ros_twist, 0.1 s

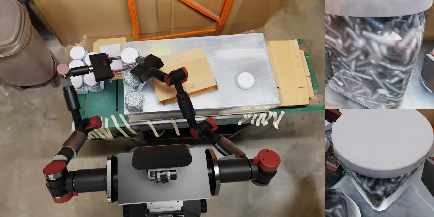R 571 105 280, 64 54 -55, 64 -77 0, 70. L 595 184 233, 27 -93 -25, -96 -28 0, 68. Camera -6 -3 1303, 29 -2 -96, -7 -100 0

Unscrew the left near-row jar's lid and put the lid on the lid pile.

right_twist: {linear: {x: 0.012, y: -0.012, z: -0.023}, angular: {x: 0.00, y: 0.00, z: 0.00}}
right_gripper: {position: 0.070}
left_twist: {linear: {x: 0.000, y: 0.000, z: 0.000}, angular: {x: 0.00, y: 0.00, z: 0.00}}
left_gripper: {position: 0.066}
